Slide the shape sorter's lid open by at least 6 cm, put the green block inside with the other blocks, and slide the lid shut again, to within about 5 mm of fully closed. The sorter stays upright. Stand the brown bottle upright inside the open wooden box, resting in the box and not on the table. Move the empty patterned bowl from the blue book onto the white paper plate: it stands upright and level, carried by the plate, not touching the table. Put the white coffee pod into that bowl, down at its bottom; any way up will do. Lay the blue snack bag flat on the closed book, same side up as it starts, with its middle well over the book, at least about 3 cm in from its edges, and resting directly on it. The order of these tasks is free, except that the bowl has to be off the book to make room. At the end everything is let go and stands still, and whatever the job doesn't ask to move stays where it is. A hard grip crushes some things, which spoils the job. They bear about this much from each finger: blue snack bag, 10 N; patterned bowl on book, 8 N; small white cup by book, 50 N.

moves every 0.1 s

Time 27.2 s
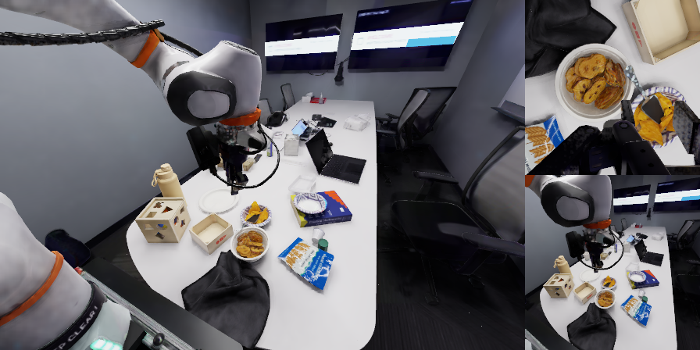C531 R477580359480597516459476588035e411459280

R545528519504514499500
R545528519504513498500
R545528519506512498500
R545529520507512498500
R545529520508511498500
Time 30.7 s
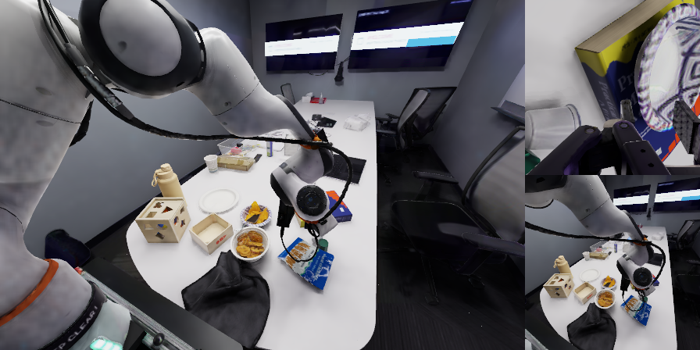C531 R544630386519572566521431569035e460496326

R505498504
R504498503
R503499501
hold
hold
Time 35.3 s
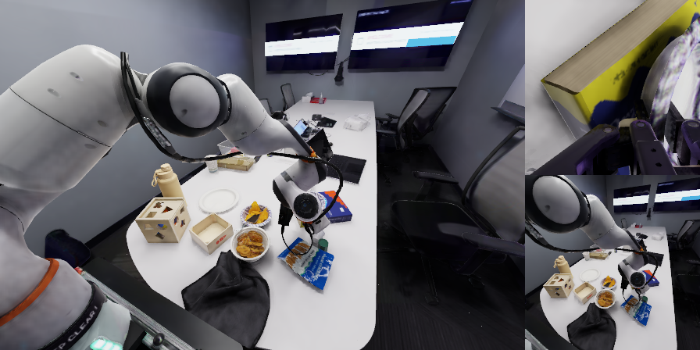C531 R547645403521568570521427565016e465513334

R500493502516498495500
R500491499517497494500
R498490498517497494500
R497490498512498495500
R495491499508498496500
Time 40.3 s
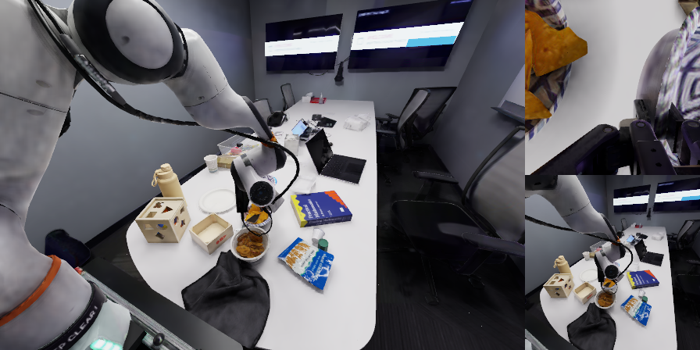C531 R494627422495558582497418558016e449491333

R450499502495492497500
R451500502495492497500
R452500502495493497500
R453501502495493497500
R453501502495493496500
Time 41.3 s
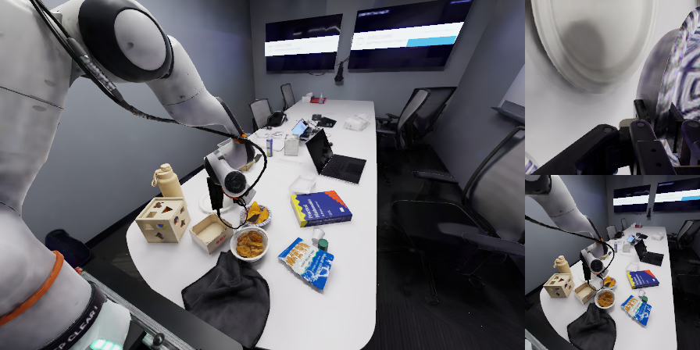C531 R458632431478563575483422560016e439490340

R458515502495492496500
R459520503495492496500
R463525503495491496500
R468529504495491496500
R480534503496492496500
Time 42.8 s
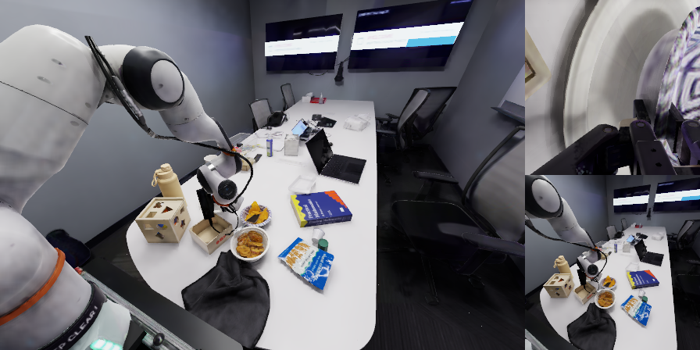C531 R439651434467567566473426562016e437503350

R504512498500500497500
R504512498500500497500
R504513498500500497500
R504510498500500497500
R504507499
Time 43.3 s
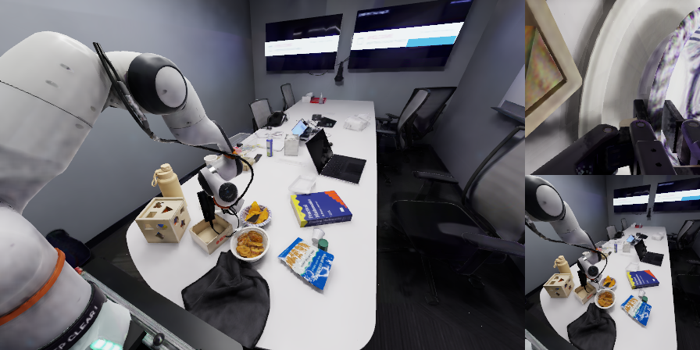C531 R439654434467568566472426562016e437505351

R504504499
R504503499
R504502499
R503502498
R502502499
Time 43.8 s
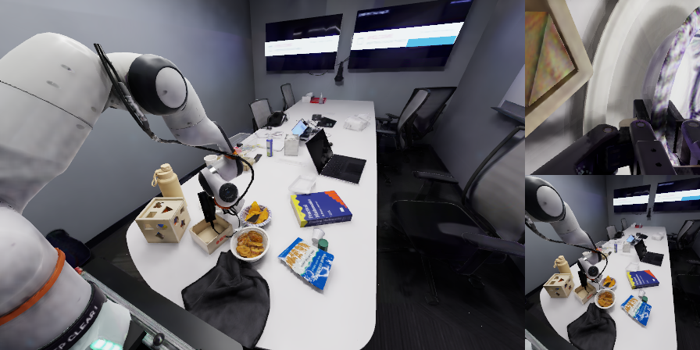C531 R440655434468568566471427562016e437506351

hold
hold
hold
hold
hold
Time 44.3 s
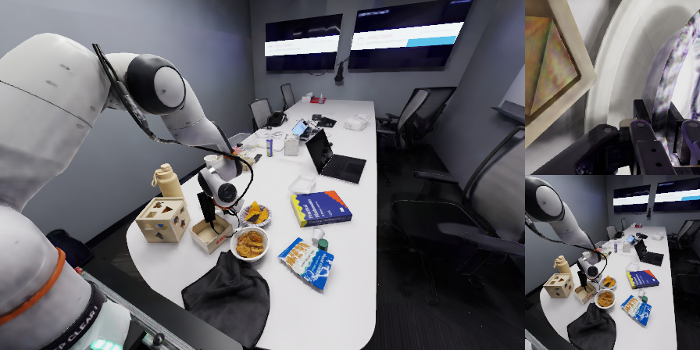C531 R440655434469568566471427562016e436506352

hold
hold
hold
hold
R500500499500500500507
R500500499500500500507
R500500499500500500506
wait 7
R502495496
R503491492
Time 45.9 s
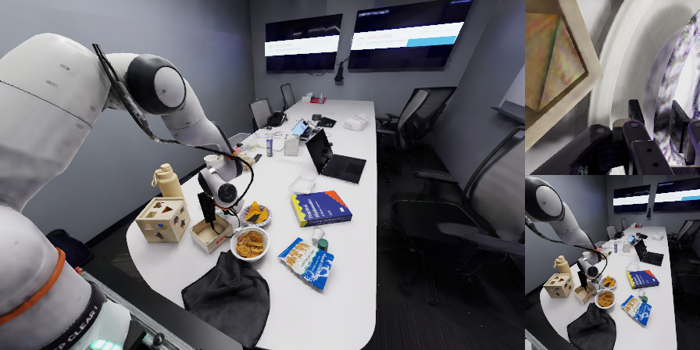C531 R441655433469568566471427562024e436506352

R505485487
R506479484
R508473480
R509469477
R505464476499495498500
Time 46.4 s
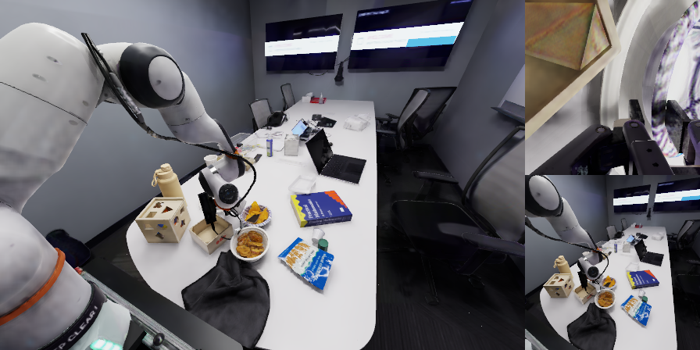C531 R444651428470568566471427562024e437501349

R500461476497491496500
R491457481495487493500
R484454486494486492500
R478453490492485491500
R473453493491485490500
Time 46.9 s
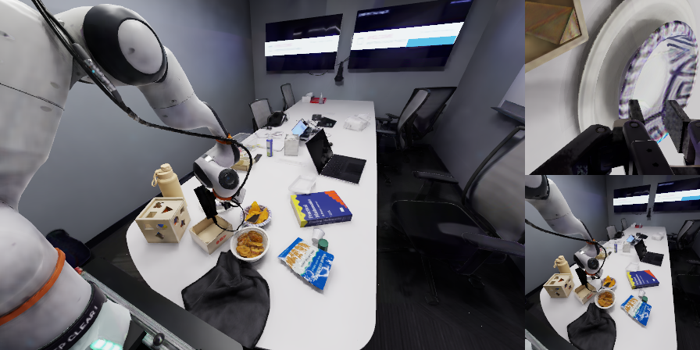C531 R443641424466572561458431559024e434492343

R471454495491485489500
R470454496491486489500
R471455497492486489500
R472455497492486489500
R472455498492486488500
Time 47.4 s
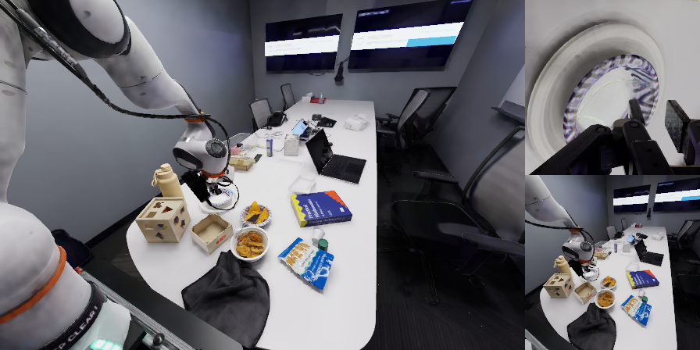C531 R432627425464581547438442553024e423481338

R473454499493487488500
R473454500493487488500
R473454500494488488500
R475454500494488487500
R475454500494488487500
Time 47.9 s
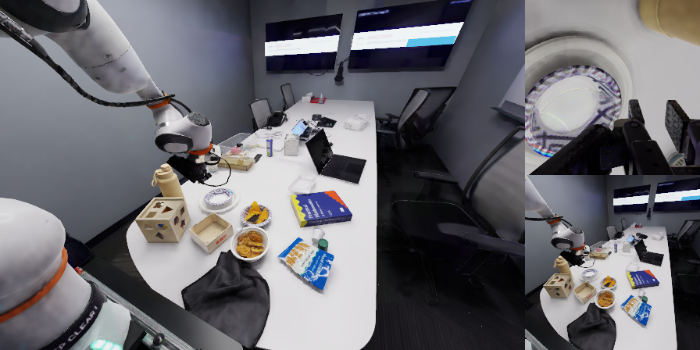C531 R420612426468589532420456542024e414473330

R475454501494488487500
R474454501495488488500
R472456501495487489500
R472457501494487490500
R472459502494487489500
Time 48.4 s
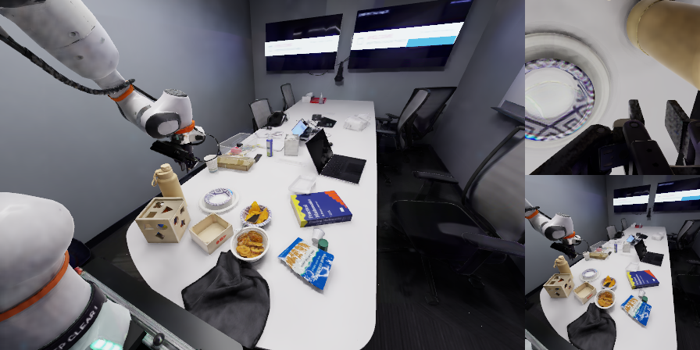C531 R409599427476595519408471528024e408468322

R472460505495488489500
R471462508495488489500
R470465509495487489500
R470469510495487489500
R470472511495487488500
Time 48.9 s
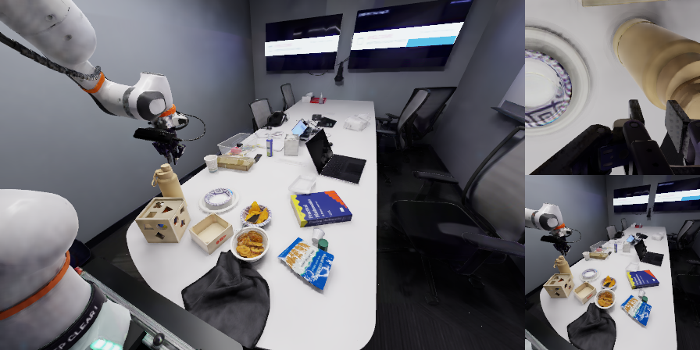C531 R397589427484598508402484511024e405466319

R480478510497492491500
R480483511498493491500
R482487511498493492500
R481490511498493491500
R484492512498496493500
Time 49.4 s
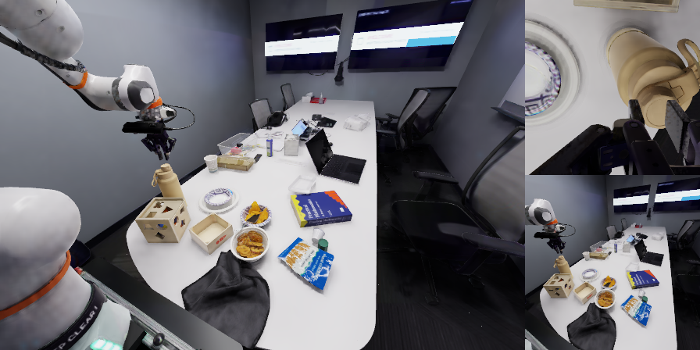C531 R389584428491600503400491499024e402466319

R485495513499497493500
R488497513499497494500
R489498512499498494500
R489497512500498494500
R489497512500498494500
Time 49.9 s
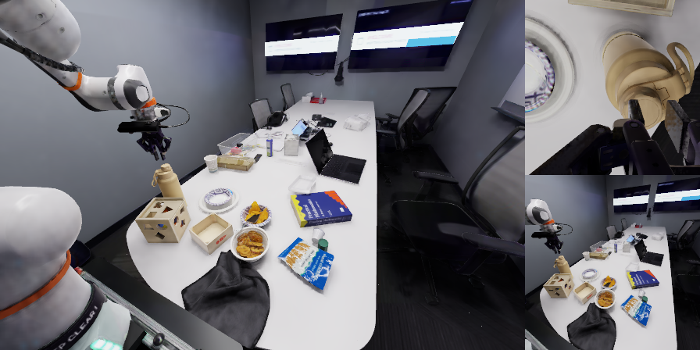C531 R385585428495600500400495493024e401467321

R489496512500498495500
R489496512500498495500
R492495512500500495500
R495495511501500496500
R497495511501501496500
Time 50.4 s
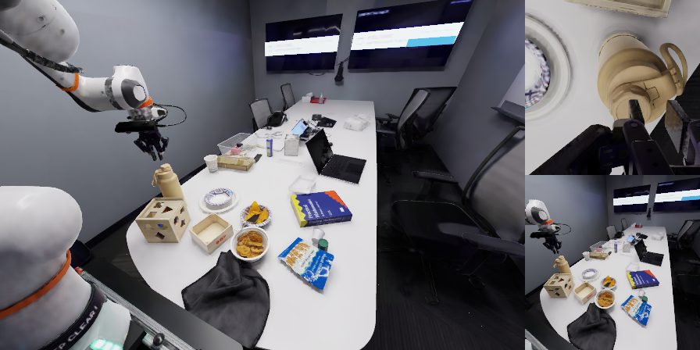C531 R383585429497600499401497490024e400468322

R498495510501501497500
R498495510501502497500
R498495510502502497500
R498496509501501497500
R498497506
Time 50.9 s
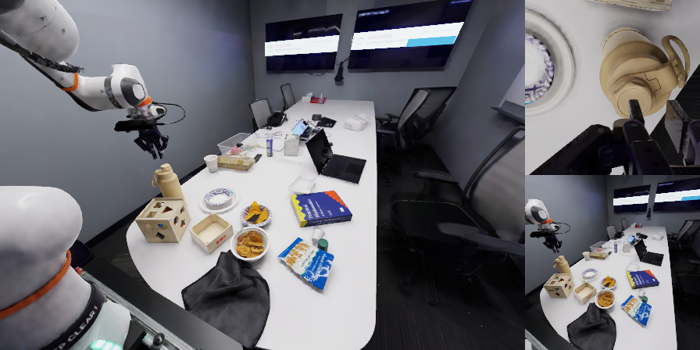C531 R382584431499600499400499491024e399469323

R498499503
hold
hold
hold
hold
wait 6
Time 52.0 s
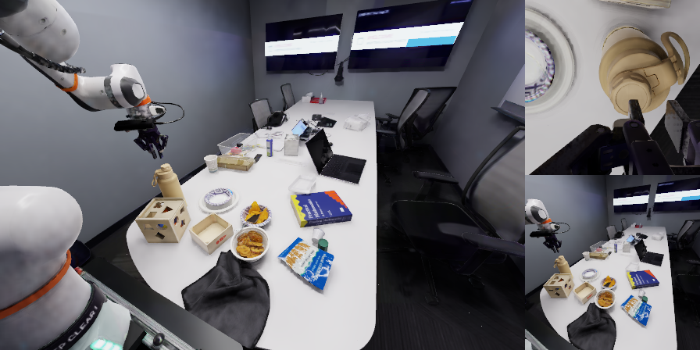C531 R382584432500600499400500491024e399469324

R501501499501505500540
R501503499501509500540
R501504499501513500540
R501506499501515500540
R501508499501517500540
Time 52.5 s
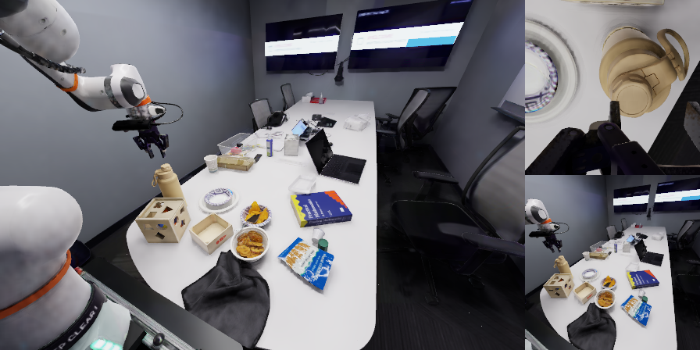C531 R382584431500600499400500504056e399469324

R501510500501518500535
R500511500501518500527
R499511501501518500518
R499511502502518500510
R499511502502518500500
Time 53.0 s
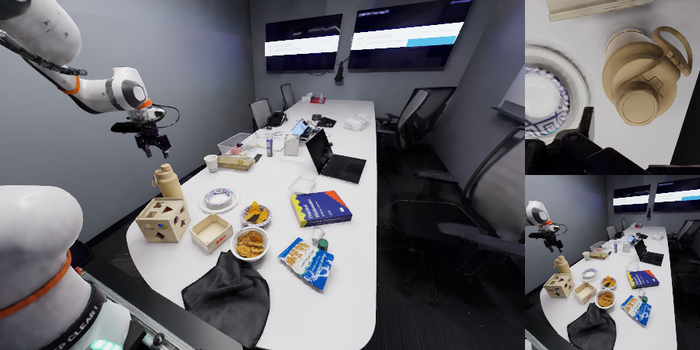C531 R382587431501600498403501524087e398470325

R499510503502518500500
R499511503502518501500
R499510503502517501500
R498510503502517501500
R498508502502512501500
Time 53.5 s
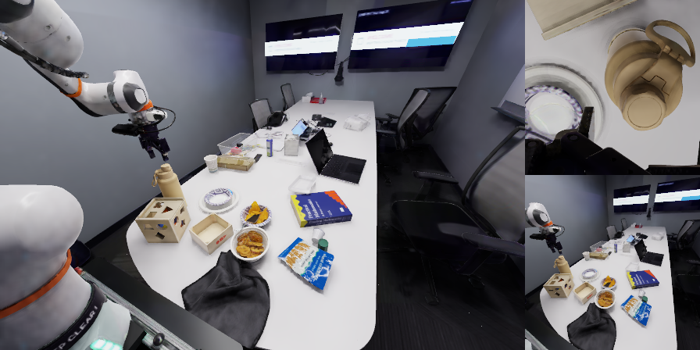C531 R383589431501600498411502545087e398470326

R497506502503507501500
R497514502503504501500
R497522502502502501500
R498531501
R498536502
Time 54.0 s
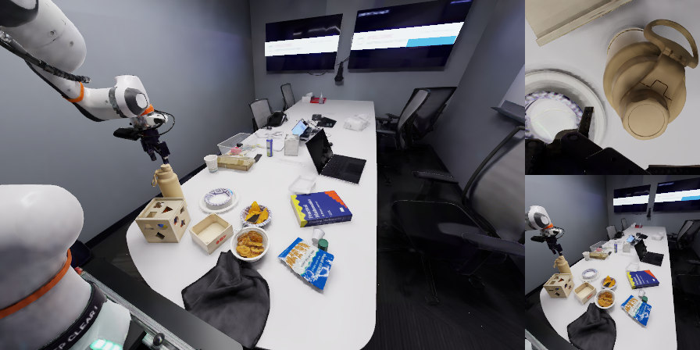C531 R382594431502600498413502548087e397472328

R498529502502502502500
R498526502502502502500
R498522502502502502500
R498520501502502502500
R497517501502501502500
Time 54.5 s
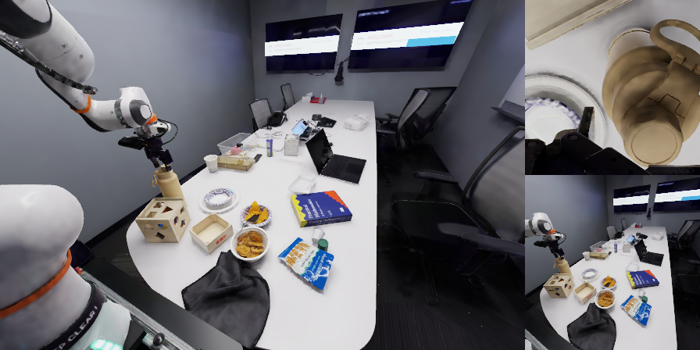C531 R383602431502600498413503549087e396474332

R497515501502501502500
R497514501502501503500
R497513501502501503500
R497514501502501503500
R497514501502501503500
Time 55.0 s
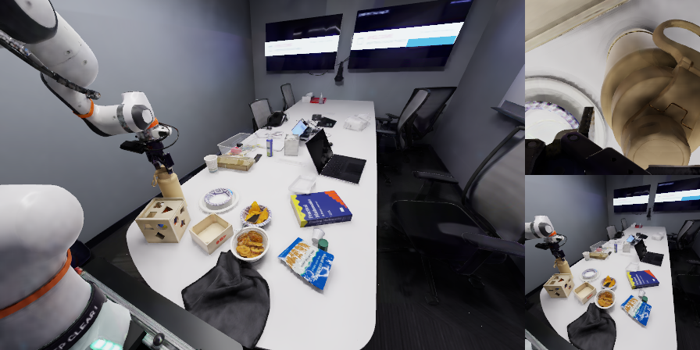C531 R383606431502600498413503549087e395476334

R497513501502501502500
R497510500502501502500
R497507500502501503500
R497505501502501503500
R497504500502501503500
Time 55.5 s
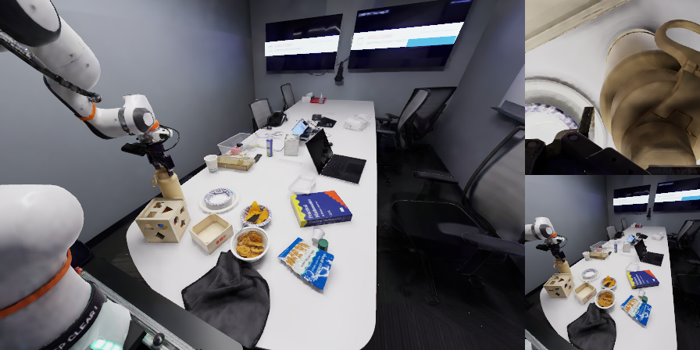C531 R383608431502600498413503549087e395477335

R497504500502501503500
R497504500502501502500
R498503500
R499502499
hold
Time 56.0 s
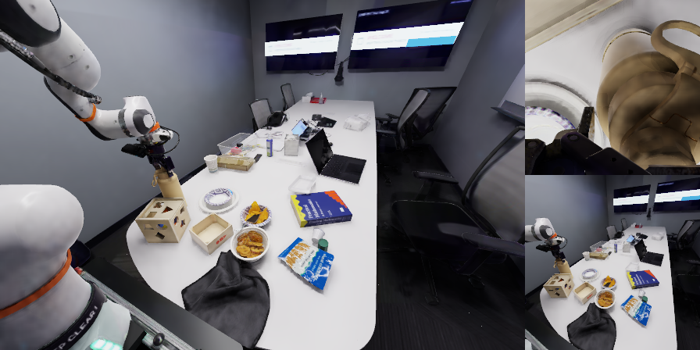C531 R382609432500600500414501550087e395477335

hold
hold
hold
hold
hold
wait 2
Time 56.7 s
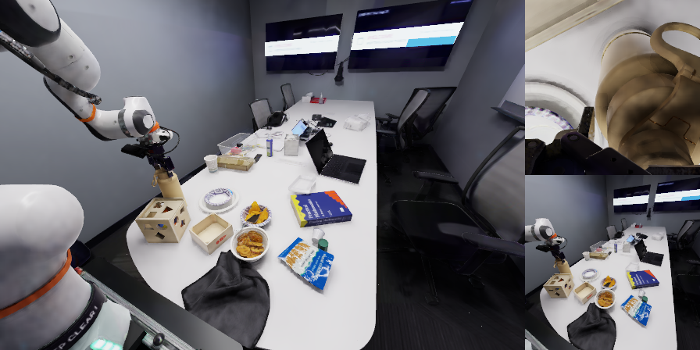C531 R382609431500600500413500550087e395477335

R501499500500500500460
R500499500500500500460
R500499500500500500460
R500499500500500500460
R500499500500500500460
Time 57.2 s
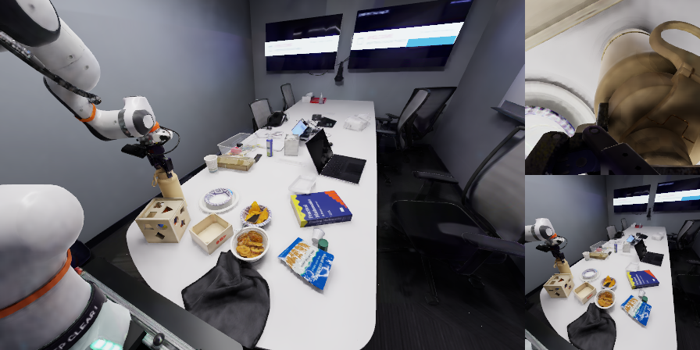C531 R382609432500600500413500550067e395477335

R500499500500500500460
R500499500500500500460
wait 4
R500487500
R500475500
R500461500
R501448499
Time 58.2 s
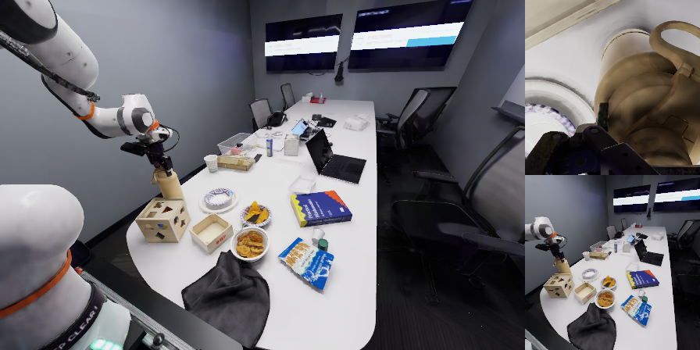C531 R382606432500600500413500550067e396475333

R512446499500498500490
R523449500500496500490
R536461500500494499490
R544471499499494499490
R549480498499494499490
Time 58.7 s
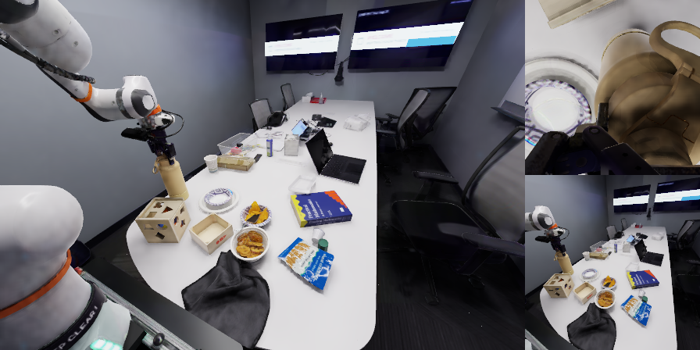C531 R391593432500600501411499545067e399471327

R549485498499494499490
R549487497499494500490
R547487497499494500490
R546487495499494500490
R545487494500494500490
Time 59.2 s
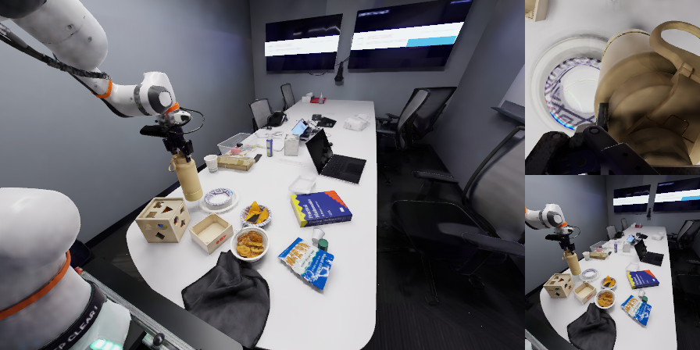C531 R410591432500600500408500539067e404470326

R544486490500493500490
R543486486500493501490
R540486479500493501490
R538485474500493501490
R533485467500493501490
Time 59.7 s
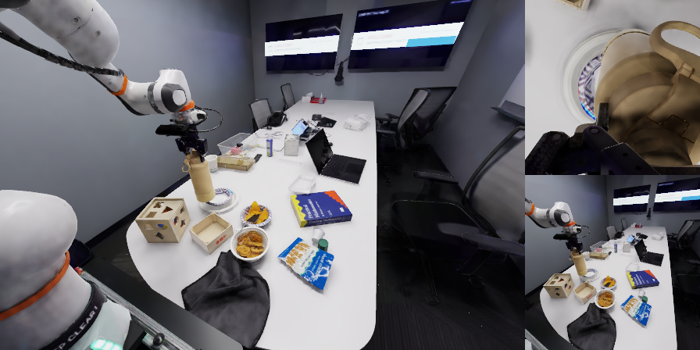C531 R426590427500600499405501530067e408468323

R529485462500493501490
R523485458501493500490
R519485455501493500490
R515485453502493500490
R513485452502493499490
